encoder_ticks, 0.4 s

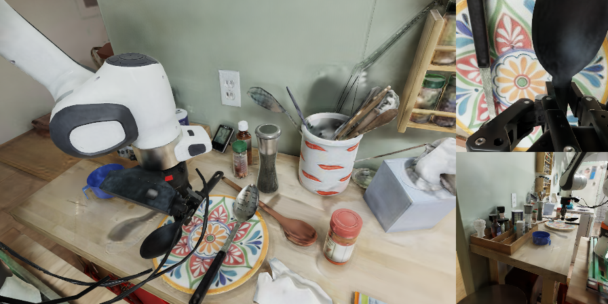R joints -29 -10 -9 -161 0 154 -42, 304 -234 83, 2 -2 -100, -5 100 -2, 20. Camera 35 -540 528, 68 44 -58, 49 -87 -8
1721,1938,1946,218,2046,3802,1575,20

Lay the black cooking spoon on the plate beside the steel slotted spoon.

1721,1998,1939,203,2052,3880,1550,0
